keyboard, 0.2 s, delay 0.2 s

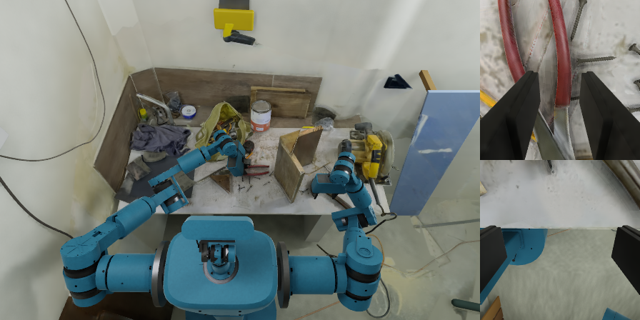R 370 1163 540, -2 100 -1, 100 2 0, 72. L 27 1243 716, 35 94 1, -9 5 -99, 27. Camera 1294, 0 85 53, 100 0 0

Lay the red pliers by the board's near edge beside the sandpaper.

L> d1 f1 s1
